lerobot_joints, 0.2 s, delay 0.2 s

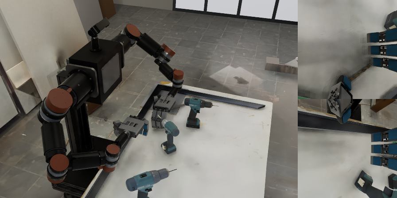R joints 145 -44 14 89 -17 46 -103, 306 -260 123, -7 3 -100, -59 -81 2, 75, tips -100 -53 143, -122 -144 145, -95 -161 142, -67 -177 139. L joints -142 -82 -28 56 43 55 102, 380 58 16, 10 -6 -99, 41 -91 9, 64, tips -101 56 141, -117 143 143, -83 148 140, -51 156 134. Camera 871 -1475 1294, -28 78 -56, 94 34 0
{"right_j1.pos": 145.1, "right_j2.pos": -43.5, "right_j3.pos": 13.9, "right_j4.pos": 88.9, "right_j5.pos": -17.2, "right_j6.pos": 45.8, "right_j7.pos": -103.0, "right_grip.pos": 53, "right_thumb_x.pos": -100.2, "right_thumb_y.pos": -53.5, "right_thumb_z.pos": 142.9, "right_index_x.pos": -121.6, "right_index_y.pos": -143.7, "right_index_z.pos": 144.8, "right_middle_x.pos": -95.0, "right_middle_y.pos": -161.5, "right_middle_z.pos": 141.9, "right_ring_x.pos": -66.7, "right_ring_y.pos": -176.5, "right_ring_z.pos": 139.0, "left_j1.pos": -142.0, "left_j2.pos": -82.0, "left_j3.pos": -28.2, "left_j4.pos": 56.5, "left_j5.pos": 42.9, "left_j6.pos": 54.8, "left_j7.pos": 101.6, "left_grip.pos": 44, "left_thumb_x.pos": -101.1, "left_thumb_y.pos": 55.7, "left_thumb_z.pos": 140.7, "left_index_x.pos": -116.7, "left_index_y.pos": 142.9, "left_index_z.pos": 143.4, "left_middle_x.pos": -82.7, "left_middle_y.pos": 148.3, "left_middle_z.pos": 140.0, "left_ring_x.pos": -51.2, "left_ring_y.pos": 156.1, "left_ring_z.pos": 133.7}

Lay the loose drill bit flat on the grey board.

{"right_j1.pos": 145.1, "right_j2.pos": -43.5, "right_j3.pos": 13.9, "right_j4.pos": 88.9, "right_j5.pos": -17.2, "right_j6.pos": 45.8, "right_j7.pos": -103.0, "right_grip.pos": 54, "right_thumb_x.pos": -99.9, "right_thumb_y.pos": -54.3, "right_thumb_z.pos": 142.5, "right_index_x.pos": -121.1, "right_index_y.pos": -143.0, "right_index_z.pos": 144.7, "right_middle_x.pos": -94.7, "right_middle_y.pos": -161.0, "right_middle_z.pos": 141.9, "right_ring_x.pos": -66.4, "right_ring_y.pos": -176.0, "right_ring_z.pos": 138.9, "left_j1.pos": -142.2, "left_j2.pos": -81.7, "left_j3.pos": -28.0, "left_j4.pos": 56.9, "left_j5.pos": 42.8, "left_j6.pos": 54.6, "left_j7.pos": 101.3, "left_grip.pos": 44, "left_thumb_x.pos": -101.3, "left_thumb_y.pos": 55.0, "left_thumb_z.pos": 141.0, "left_index_x.pos": -116.8, "left_index_y.pos": 143.2, "left_index_z.pos": 143.5, "left_middle_x.pos": -82.7, "left_middle_y.pos": 148.3, "left_middle_z.pos": 140.0, "left_ring_x.pos": -51.2, "left_ring_y.pos": 156.0, "left_ring_z.pos": 133.7}
